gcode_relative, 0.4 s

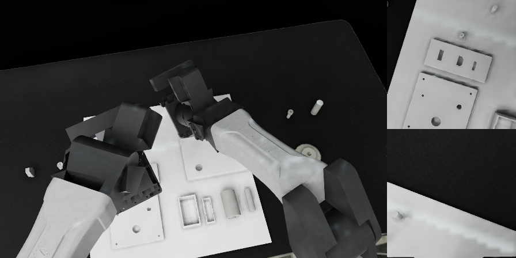R 521 -57 43, 61 23 -76, 34 -94 -1, 13. L 330 66 158, 33 9 -94, 26 -97 0, 43. Camera 145 -1 763, 44 -10 -89, -22 -98 0

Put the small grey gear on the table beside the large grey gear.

T1 G91 G1 X-16.3 Y-45.3 Z20.6 A0.8 B-2.7 C-5.6 S0.0
T2 G91 G1 X0.0 Y0.0 Z0.0 A0.0 B0.0 C0.0 S42.4
